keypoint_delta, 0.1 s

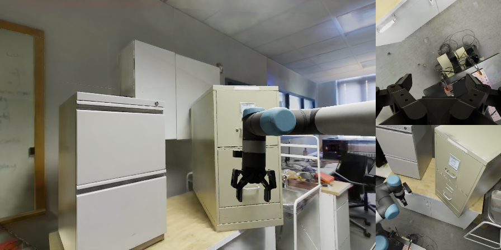R 211 235 608, -6 100 -5, 99 6 10, 85. Camera 539, 0 -3 100, 100 2 0

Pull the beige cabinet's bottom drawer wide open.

R520507524483485468470508514
